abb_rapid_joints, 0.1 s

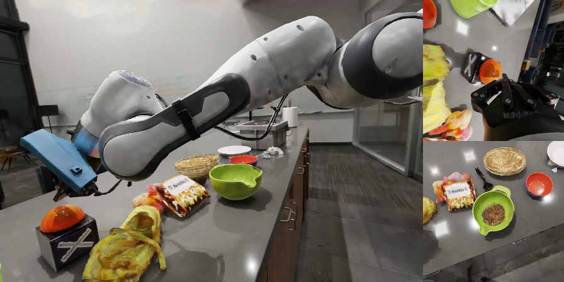R joints 48 59 10 -56 -18 158 99, 550 769 150, 40 56 -72, 42 59 69, 0. Camera -17 615 341, 90 -39 -19, -41 -91 -8
MoveAbsJ [48.0,59.3,10.4,-55.7,-17.6,158.1,99.0], vmax, fine, tool0;
g_MoveTo 0.0;

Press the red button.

MoveAbsJ [48.3,59.8,9.9,-56.4,-18.0,160.7,99.3], vmax, fine, tool0;
g_MoveTo 0.2;
